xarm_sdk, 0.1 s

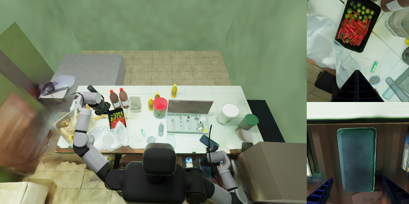R 188 -437 -38, 7 0 -100, 3 -100 0, 87. L 478 376 321, 21 -8 -97, 67 -72 21, 2. Camera -116 -18 1337, 57 3 -82, 3 -100 -2
right.set_servo_cartesian([187.8, -437.0, -38.4, 179.8, -4.2, 1.6])
right.set_gripper_position(712)
left.set_servo_cartesian([478.4, 376.2, 321.3, 168.0, -5.6, 44.0])
left.set_gripper_position(19)

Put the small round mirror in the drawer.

right.set_servo_cartesian([187.9, -437.3, -38.4, 179.8, -4.1, 1.5])
right.set_gripper_position(706)
left.set_servo_cartesian([472.5, 404.4, 329.7, 167.9, -6.3, 46.2])
left.set_gripper_position(24)
